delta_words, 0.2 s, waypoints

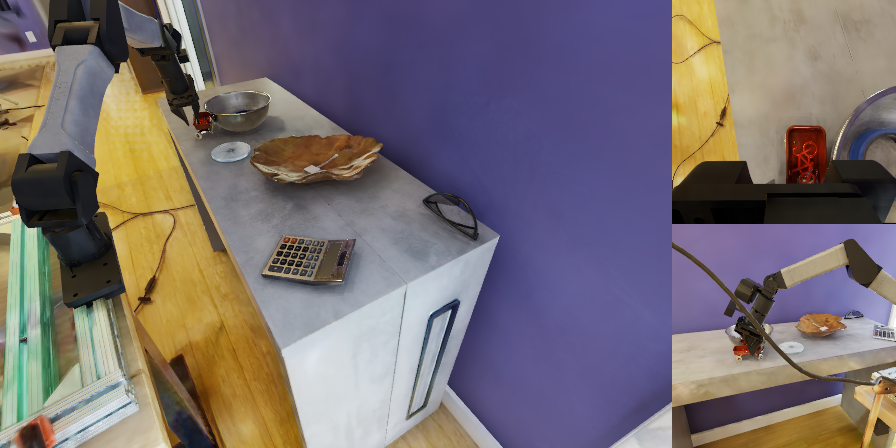R -432 387 954, -10 87 48, 95 -7 31, 26. Camera 433, -2 64 77, 100 4 0

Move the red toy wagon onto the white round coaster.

R right 0 tipaway 0 close 2
